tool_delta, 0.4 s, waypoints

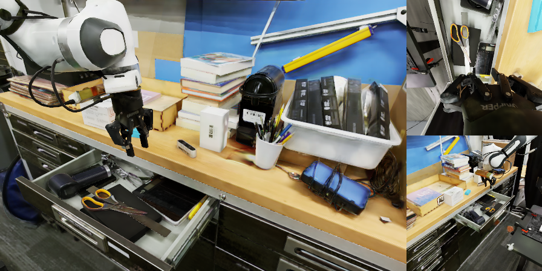R -166 332 535, 11 99 -6, 50 0 86, 51. Camera 730, 2 47 88, 100 -4 0

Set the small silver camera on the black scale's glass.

R469623470507478531499
